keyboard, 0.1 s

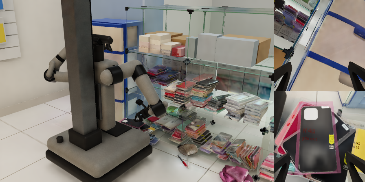R 17 851 1761, -58 70 41, 57 -1 82, 88. L -218 394 1877, 49 64 59, -87 40 30, 90. Camera 1031, 0 34 94, 100 0 0

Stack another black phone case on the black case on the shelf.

R> d1 f3 s1 z2 L> x1
